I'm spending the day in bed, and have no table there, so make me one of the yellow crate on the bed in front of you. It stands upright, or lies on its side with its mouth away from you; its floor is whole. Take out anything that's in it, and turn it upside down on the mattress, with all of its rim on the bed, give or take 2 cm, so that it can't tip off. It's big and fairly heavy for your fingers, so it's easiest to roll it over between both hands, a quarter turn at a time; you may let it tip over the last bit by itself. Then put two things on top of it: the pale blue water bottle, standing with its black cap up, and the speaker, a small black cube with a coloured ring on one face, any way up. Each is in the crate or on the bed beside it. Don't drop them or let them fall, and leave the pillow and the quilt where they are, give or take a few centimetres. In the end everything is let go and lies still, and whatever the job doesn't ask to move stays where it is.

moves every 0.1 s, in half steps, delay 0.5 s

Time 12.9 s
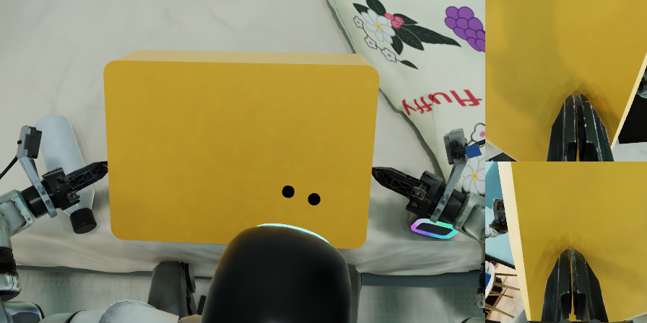C565 R546673328418516555546575548000e572661261 L442677336576523561552423464000e420654267

R461514517494494510500 L524512515498506492500
R459516518494496508500 L525514517497504495500
R457516518494496508500 L523512519499504494500
R458502520498494511500 L524500523504504491500
R500500500500500500500 L500500500500500500500
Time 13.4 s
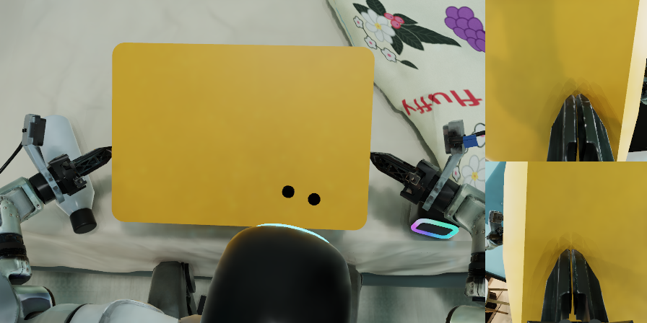C565 R547674334422514561548575545000e570662265 L442677342574520564553424462000e421655272

R500500500500500500500 L500500500500500500500
R489498496 L495496489
R487494507 L498484509506498499500
R493494504 L501486506
R493494504 L501488506
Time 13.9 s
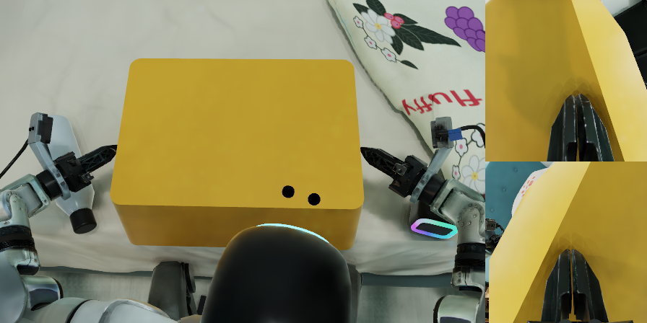C565 R546679338425518564551577538000e567664268 L441684346571526565557425468000e422657275

R492496502 L501490504
R492496502 L501490504
R492496502 L503490503
R494498501 L502492501
R496498499 L504494501
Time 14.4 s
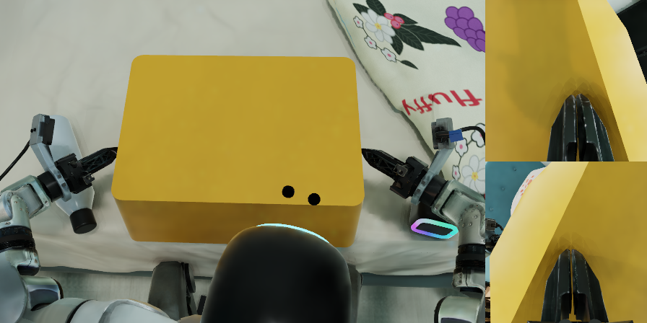C565 R546680338425519563551577537000e567664268 L441685345571528565558424469000e422657275

R496498499 L504496501
R496498499 L504498499
hold
R504500499 L496498501
R512500499 L488498501
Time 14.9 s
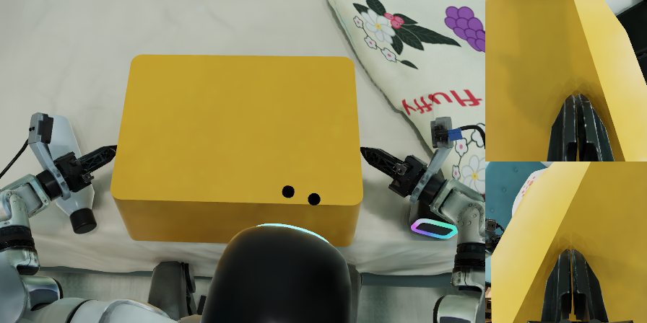C565 R545679338425518564551578538000e567664268 L441684345571527565558425469000e422657275

R518500498 L482502500
R524504498 L475510500
R529508499497504497500 L471518499495496505500
R531510501497506495500 L473518498495496505500
R529510501497506495500 L475518498496496507500
R527510502499506494540 L477516499496496507540
R527510502499506494540 L477516499496496507540
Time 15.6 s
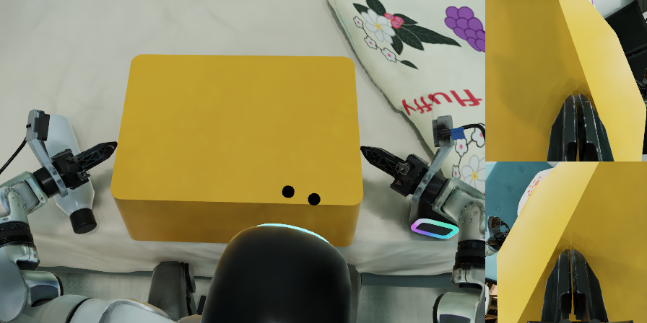C565 R545678338423515562548578540000e567663269 L441681346573523564554424465000e423656277

R527508500499506494540 L479516499496496507540
R527508500497504495540 L479518497494498508540
R527508500497504495535 L481518496494498508535
R527510500497506495520 L479518497494496508521
R524512498497506495506 L481520496494496508507
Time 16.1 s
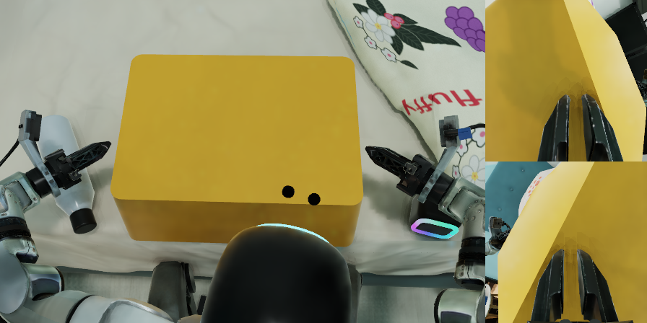C565 R548678338423515562547578540030e567662270 L437681346573522565554423465030e423655279

R523508501499506494500 L483516498496496507500
R523510501497506495500 L483516498494498508500
R523508501499506494500 L483516496494498508500
R522508499499506494500 L483518496494496508500
R522508499499504494500 L482520494494496508500
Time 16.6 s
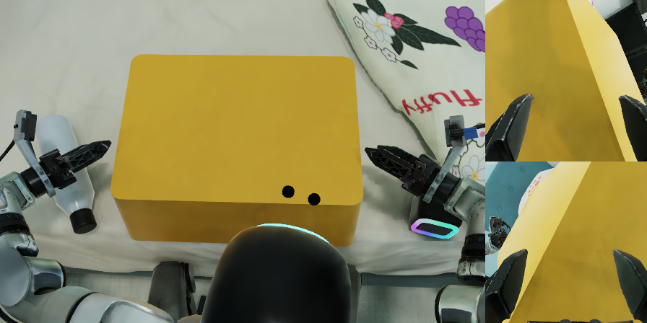C565 R550678338422515561547579540077e567661271 L436681346573522565554423465077e424654281

R523508501497504495500 L483516498494496508500
R525510500497506495500 L483516498494498508500
R522510499497506495500 L483518496494498508500
R520510499497504497500 L482520494494496508500
R522510499497506495500 L484520493492496508500
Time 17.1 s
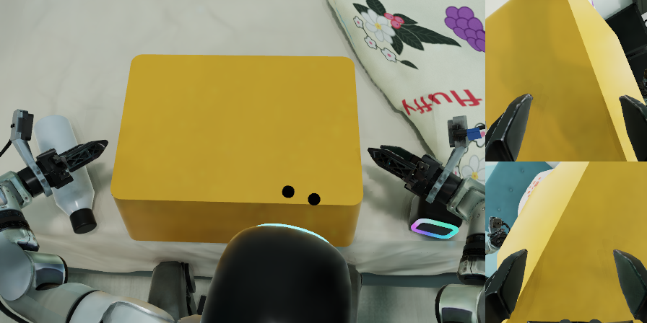C565 R551678338423515562547578541077e567660271 L434681346573522565554423465077e424653283

R520512499497506495500 L486516495494498508500
R516510498497504495500 L489514496494498508500
R515508501499504496500 L488520495494496508500
R514508499497504495500 L490518494494496508500
R514510499497506495500 L492512500495498505500
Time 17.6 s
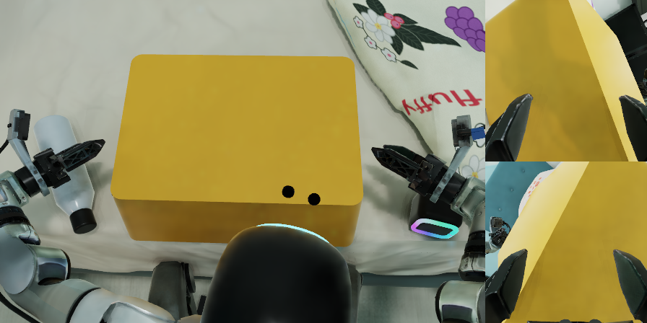C565 R553678338423515562547578540077e567659272 L433682346573522565554424465077e425653284

R510508500497504497500 L496508501
R504502501 L493512496495498503500
R504498501 L494512493495498503500
hold
L503492503
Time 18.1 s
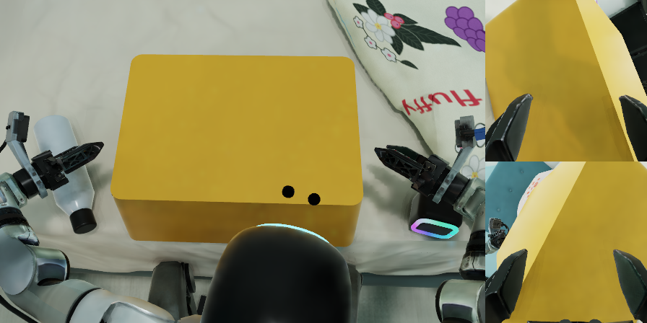C565 R554678338423516562548578539077e567659272 L432682346572523565555424466077e425653284

hold
hold
hold
hold
hold
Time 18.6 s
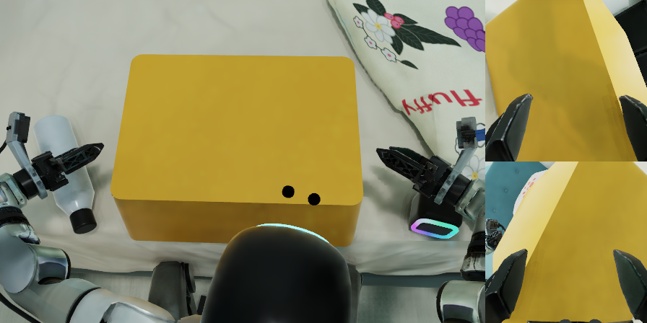C565 R554679338424517563550578538077e567659272 L432684346572526565557424468077e425653284

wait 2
R501508498507502494460 L500508500510506514460
R501514496514504490460 L501514498517510527460
R499516496522506487460 L501518498523514538460
R498508499526506488460 L506518499524514540460
R498508500526506488468 L506514501528514539467
R498508500526504488485 L506514499528514539484
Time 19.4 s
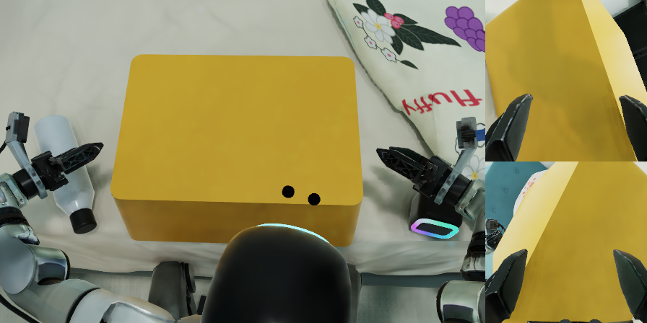C565 R555679338424518563550578538071e567659271 L432683346572526565557425467071e425653284

R498512499525504486500 L506512501528514539500
R497516497523506484500 L504514501526514539500
R497516497523506484500 L504516501526514539500
R498514499523506486500 L502516500526514539500
R487506499519500492500 L512510499520514524500
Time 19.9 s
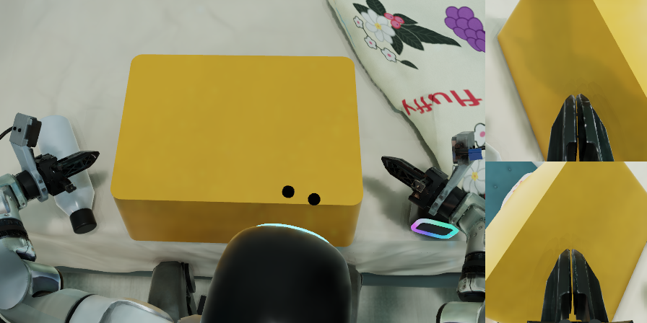C565 R555684336429515568558566547000e568665265 L431688345569536563571450450000e423654278

R475502500510494498500 L523500501512514507500
R467496498505490503500 L529496499505512497500
R463498499503488503500 L530498495503512495500
R458498497503488505500 L532498495503512493500
R469502497501490504500 L522500497503508495500
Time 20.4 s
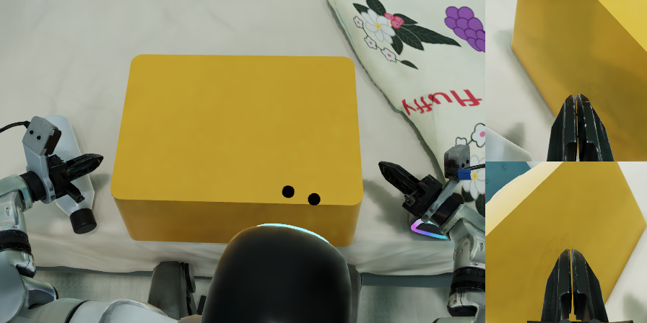C565 R554687335432511573565554553000e566669262 L431690344565543562575477438000e422655274

R470500497501490504500 L522498499503510493500
R469498497501490504500 L526496498503510493500
R463498499501488504500 L530496497502512491500
R458498497501488504500 L530498495500512492500
R448498496501484506500 L539496493502516489500
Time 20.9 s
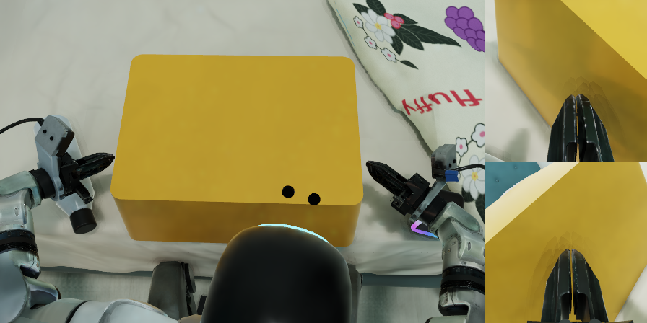C565 R548687335428506569561553559000e565671263 L437689344570540558569480431000e422656274

R449496493502484508500 L537496489502516491500
R449494504503486505500 L537496501504512491500
R448492514503488505500 L538494512504510491500
R447490521501492506500 L538494520506508490500
R443490522501490506500 L538494520506508490500
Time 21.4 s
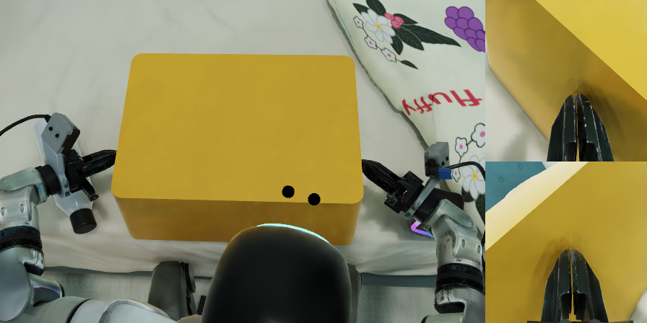C565 R546686336427505568560553560000e564671264 L440688345573538557566479428000e423657276

R439488521502490508500 L538492520508508490500
R438486523504490507500 L540492521508508490500
R437484521504488507500 L540492521508508490500
R437484519503488505500 L541490519508510490500
R447488508503486505500 L532494507504510493500
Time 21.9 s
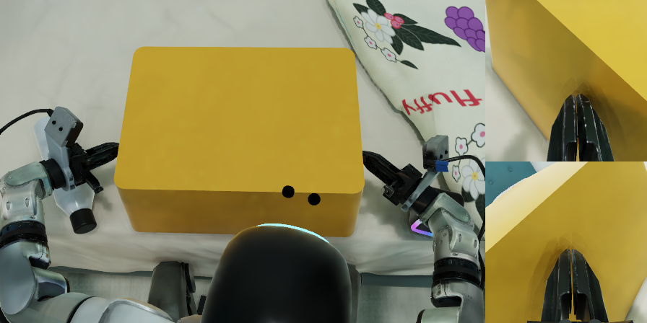C565 R547686340431507572565551557000e563671266 L441688350571536560569480431000e424658278

R458492497503486505500 L522498499501510496500
R470494493501488504500 L513500495500508498500
R480498492501492504500 L504504493498506500500
R484500493500492502500 L499506494499504502500
R492504494499496502500 L495508495497500503500
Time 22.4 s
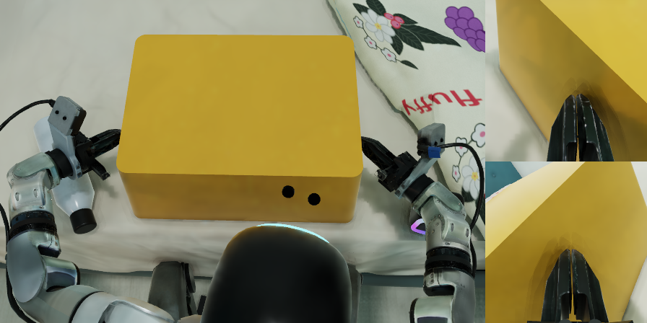C565 R547686346438510578570550550000e561670269 L441688356567534566574481435000e426659282

R501506496498498500500 L489510496497498505500
R510508498498502499500 L485510497495496505500
R516510498497504497500 L482508500497494507500
R518508500497506497500 L482508500497494507500
R518508500497506497500 L482508500497496507500
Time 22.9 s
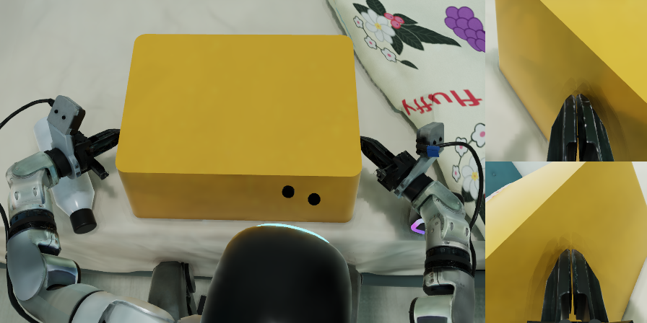C565 R546686346437510577570550551000e561670269 L440688356567535565573481435000e427659282

R518508500497506497500 L484504502497496505500
R516508498497506497500 L486504501497496505500
R516508498497506497540 L489504498499498504540
R514506499497504497540 L487504499499496504540
R510500500500502498540 L486504501499496504540
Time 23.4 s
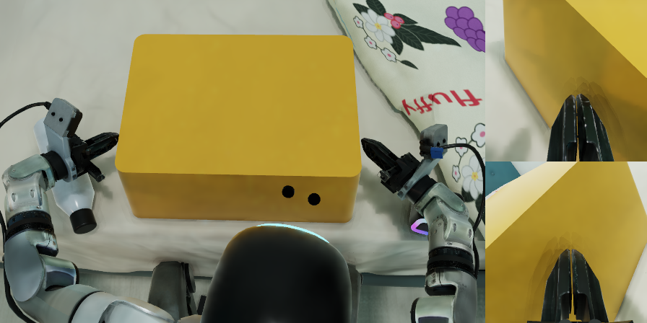C565 R548687346438511577571550550000e562670269 L437690355564538566576482437000e426658282

R510502500500502498540 L488500503501496504540
R508500500500502498535 L488500501501498504535
R508500500500504498520 L490500500501498504521
R508500500500502498506 L494500499500500502507
R506500501 L496500501
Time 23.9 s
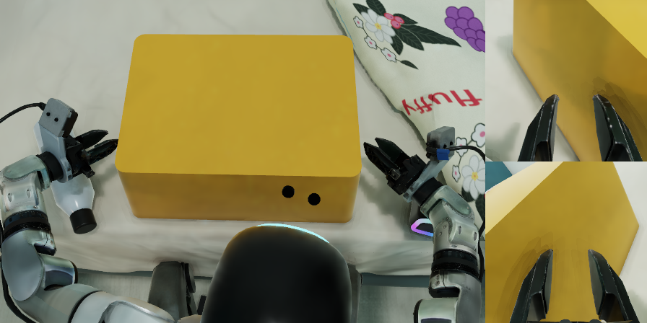C565 R552688345441513580573550546044e562670268 L434691355561541567578483440043e426658282

R506500501500502498500 L496500501
R506502499 L494502501501498504500
R506500499 L494502499
R504500499 L494500499
R506500499 L494498501
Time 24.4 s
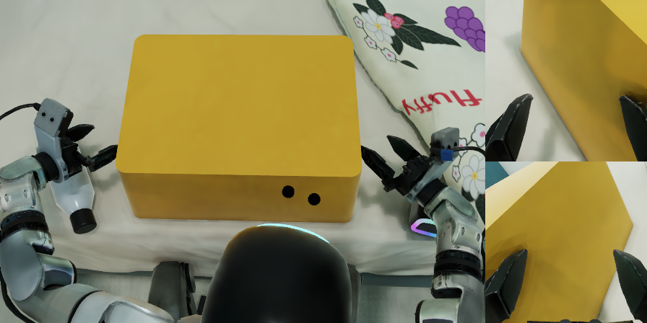C565 R553688345442513580574550545077e563669268 L432691356559542569579483441077e426657282

R506500501500502498500 L494498501500498502500
R506500501 L494500501
R506500501 L494500501
R506500501 L494500501500498502500
R504502499500502498500 L496502499
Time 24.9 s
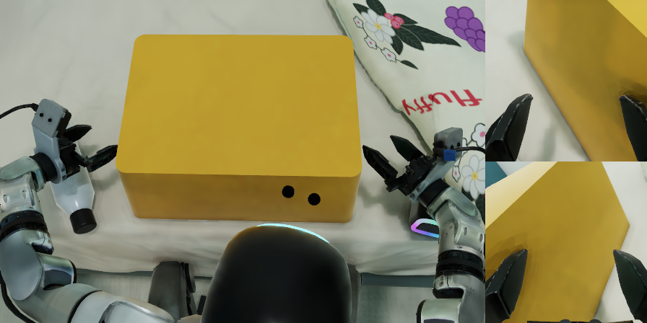C565 R555688345443514581575549544077e563669268 L431691356558542569580484442077e426657282

R504502499
hold
hold
hold
hold
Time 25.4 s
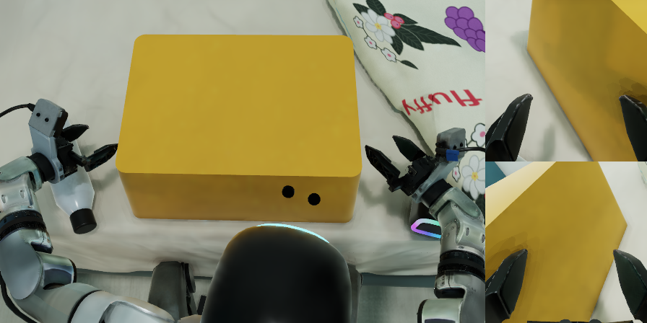C565 R556688345444515581575549543077e563669268 L429691355557543570581485444077e426657282

hold
hold
hold
R500500502e498500500
R504494509502506500500e499500502
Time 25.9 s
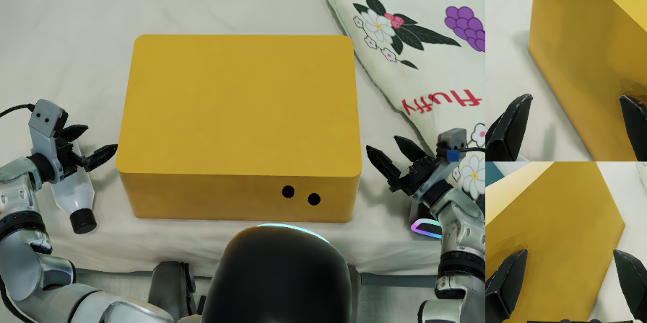C565 R556688345444515582576548543077e563669268 L429691356557543570581485444077e426657282

R510488518502510500500e495500505
R515478529504516499500e494500510
R521470538506522499500e491500514
R529466545506528499500e490498517
R534458549508532498500e486498520
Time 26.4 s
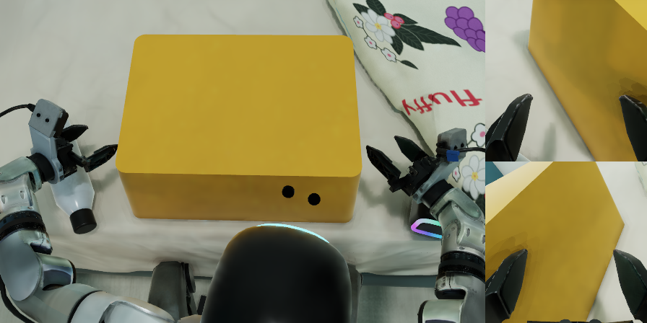C565 R556688345445515582577548542077e563669268 L429691356557543570581485444077e426657282

R545452551508538500500e485496522
R555450549506544501500e483496523
R562448545505548503500e481496525
R567446540501552506500e479494525
R575450532500556508500e478492528
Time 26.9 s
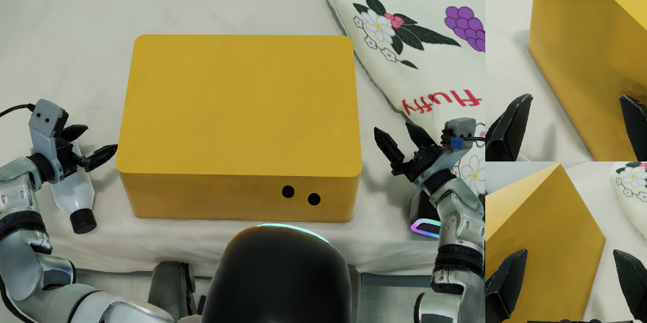C565 R561682353461513591584546530077e561669271 L429691356557543570581485444077e426657282

R581456522496558511500e478490528
R583466511495560515500e474490529
R584476499490560519500e474488529
R579490487487560522500e472488529
R573504477481560525500e471486527
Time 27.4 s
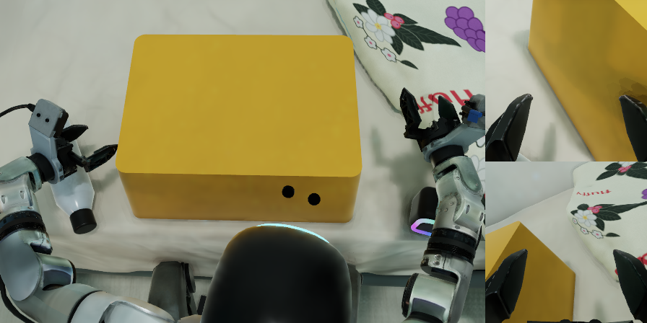C565 R573673361492511599588548502077e558668275 L429691356557543570581485444077e426657282

R564518466478560528500e469486526
R552530457474558529500e469484526
R536542451469554532500e467484524
R520552444465550533500e468484522
R504558439461544534500e468484522
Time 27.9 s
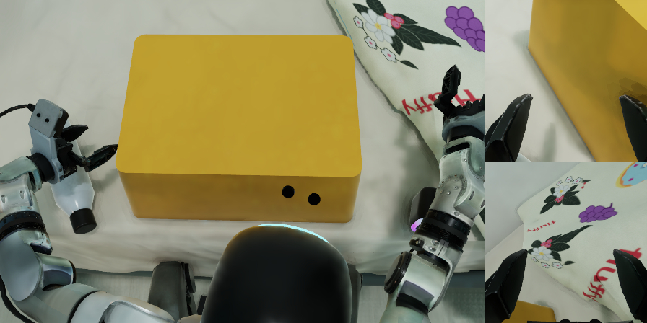C565 R590669361535520592571558461077e552666281 L429691356557543570581485444077e426657282

R487562435459540534500e467484518
R472560435457536535500e467484518
R462556435456532533500e467484516
R454550437455526529500e468484514
R447544439457520527500e468486512
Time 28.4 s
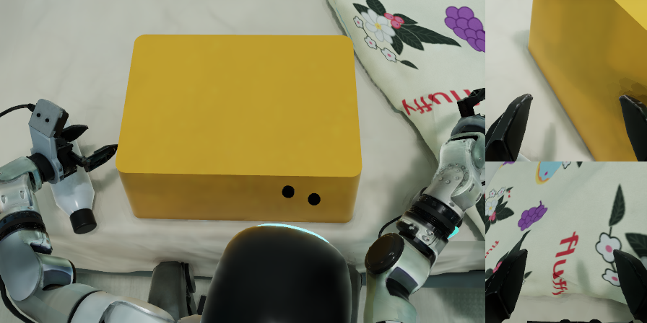C565 R599680349560555559525557422077e545663287 L429691356557543570581485444077e426657282

R444534443458516524500e472486511
R445524449462512521500e473486508
R449516457465508517500e477486507
R454508463470504513500e479488507
R463500472475500508500e482490504
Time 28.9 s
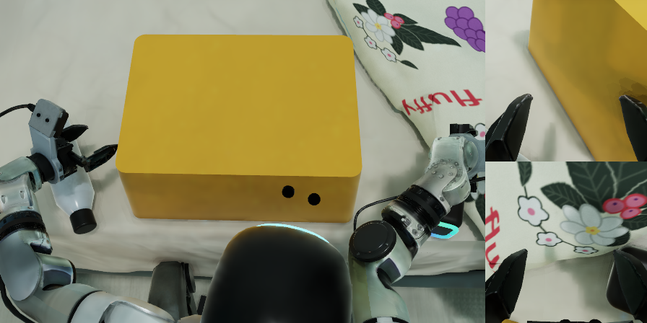C565 R591694334550584522490530405077e539660290 L429691356557543570581485444077e426657282

R475494481481498505500e488492503
R484488493487496499500e493494504
R495484505495496495500e497494503
R499482513498494492500
R501480514500494492500
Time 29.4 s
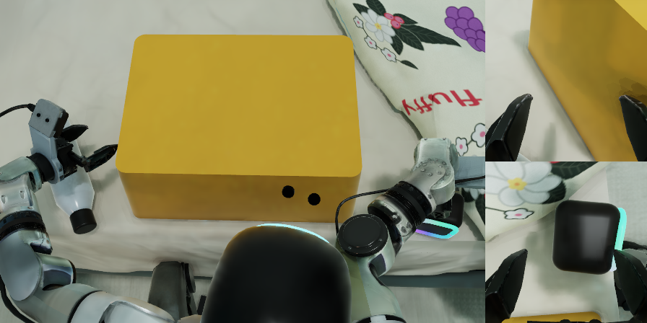C565 R581700324535594497478505403077e535658291 L429691356557543570581485444077e426657282

R503480514502494491500
R504480516502492491500
R504480516502492491500
R505484513500494492500
R502490508501496496500
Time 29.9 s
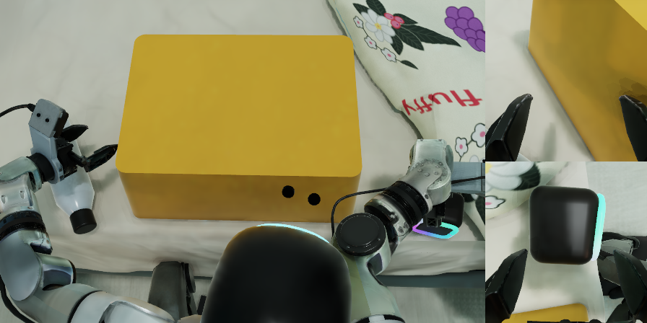C565 R578701321530595489476497403077e534657292 L429691356557543570581485444077e426657282

R499494504
R500496502
hold
hold
hold
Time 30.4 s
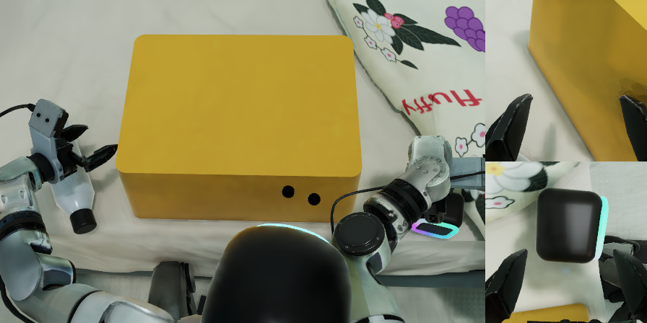C565 R578699323533594490478497402077e533657292 L429691356557543570581485444077e426657282

hold
R500510500500508500500
R498518499500514500500
R500528498500512500500
R501536496499508502500
R505540495
R503540495
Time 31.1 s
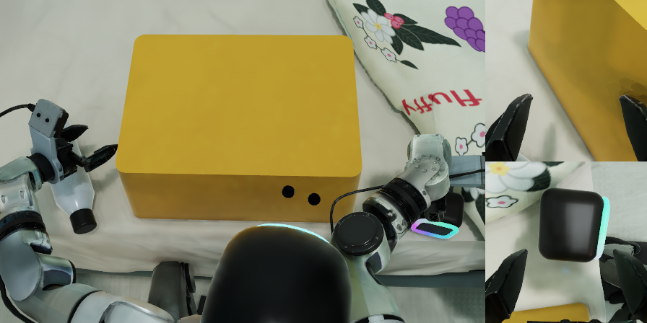C565 R578699323534594491478498402077e534657292 L429691356557543570581485444077e426657282

R501542496
R501538496
R503536497
R501534498
R499532496
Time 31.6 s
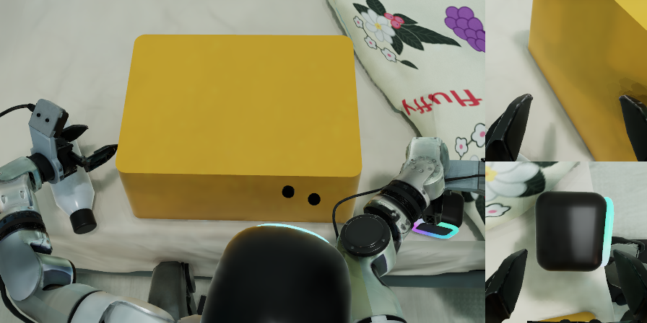C565 R579704323534593488473498404077e536658291 L429691356557543570581485444077e426657282

R497528497
R497524497
R497518497500500502460
R495514497500500502460
R495510497500500502460
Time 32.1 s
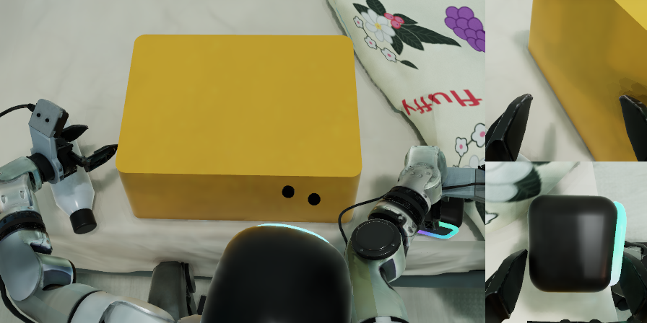C565 R580710322535593488473498404077e539660290 L429691356557543570581485444077e426657282

R495510497499500504460
R495510495499500504460
R493500496
R493486496
R495476495
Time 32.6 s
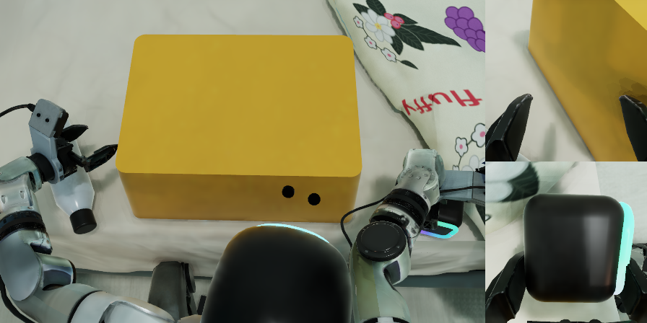C565 R581712322535593488473498404071e541661289 L429691356557543570581485444077e426657282

R501464498
R506456501
R507466503
R505480503
R507488503
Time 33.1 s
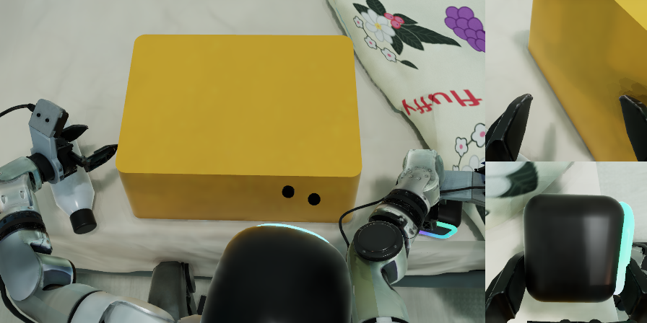C565 R579712322533594488474497403071e539661290 L429691356557543570581485444077e426657282

R507488503
R507488503
R507488503
R507490503
R504494501
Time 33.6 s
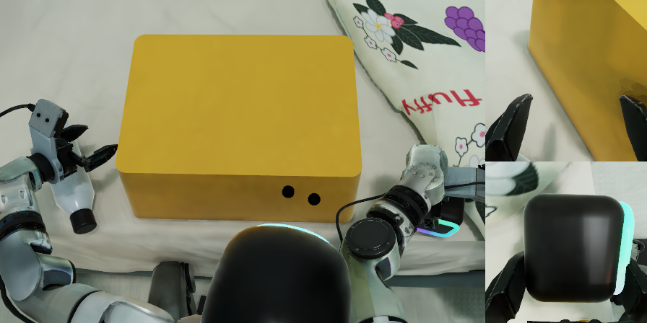C565 R579708322532594488474497404071e537660290 L429691356557543570581485444077e426657282

R502496501
hold
hold
hold
hold
R501498504501498498490e498500500
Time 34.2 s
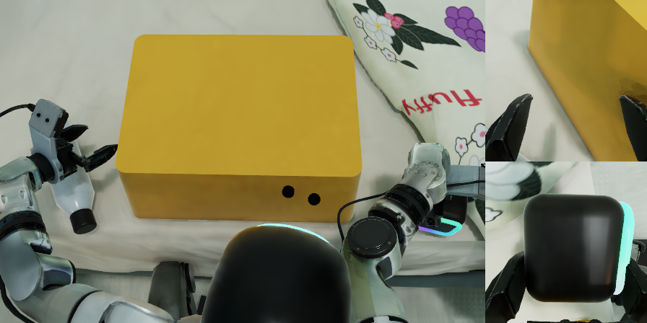C565 R580707322533594488473497404071e538659290 L429691356557543570581485444077e426657282

R501492514505494495490e496498501
R503484532508486492490e497494503
R504472551513478487490e499490504
R502462569518470481490e497486507
R501446590527460475490e496482507
R497430608532454472490e496476509
R485420612532448470490e496472509
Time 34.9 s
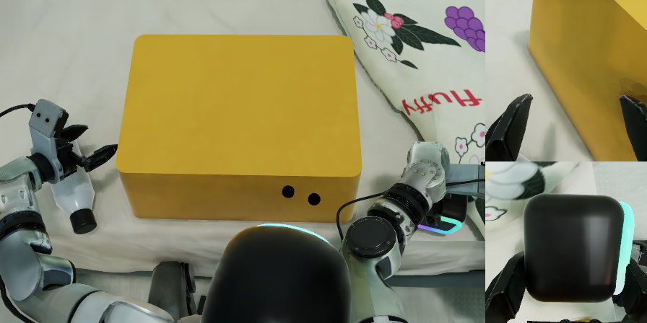C565 R580705324535593491475500403071e537658291 L429691356557543570581485444077e426657282

R468416618531440468490e496470509
R455406622533436466490e496468509
R438398621533430466490e496464509
R419392618531426464490e496460507
R404390609530422462490e496458507
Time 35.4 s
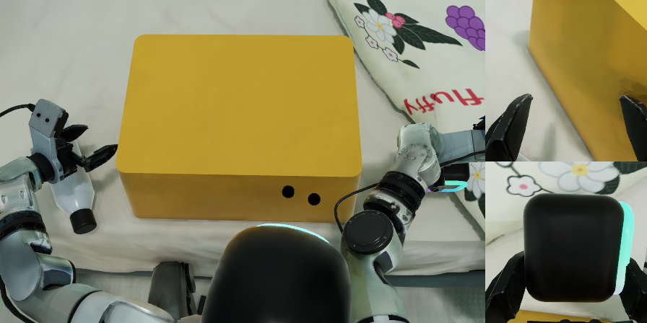C565 R579694342548586519504520402071e537654292 L429691356557543570581485444077e426657282

R391394596528420463490e493458506
R375402579524418463490e491460504
R366412560520418462490e490458502
R362424543514416462490e490458500
R361440522508418463490e491454498
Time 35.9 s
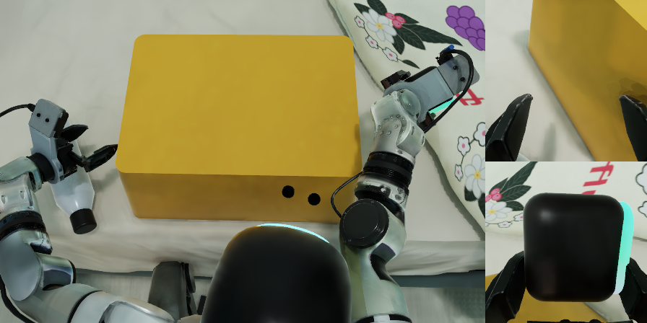C565 R568675365546566559552534422071e535647294 L429691356557543570581485444077e426657282

R366458505502418465490e491454496
R378476488496424466490e488456495
R395488471490428465490e488456493
R412500459484434467490e489454490
R430512449478438468490e488458491
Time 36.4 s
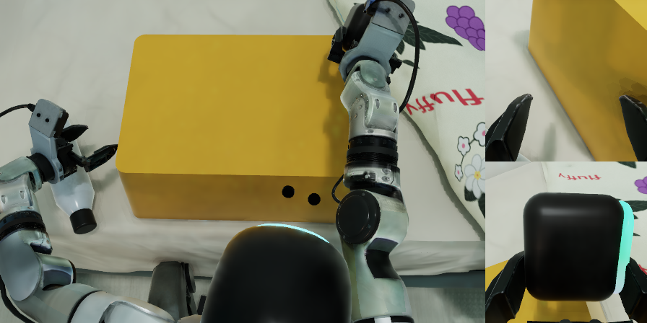C565 R542656379514546588594521474071e534638295 L429691356557543570581485444077e426657282

R449520442473446471490e487464489
R468522436469454474490e487462487
R484520432468462477490e489462486
R498520429466468479490e490462484
R508518430465474482490e492468485
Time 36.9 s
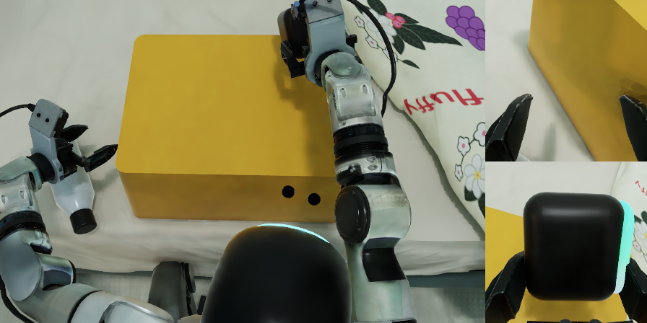C565 R517653374476555580594494533071e531627293 L429691356557543570581485444077e426657282

R516514430465480484490e493474487
R519508434466484487490e493476487
R522504437469490491490e493476487
R521502442471494492490e493480487
R521498448474496496490e495482489
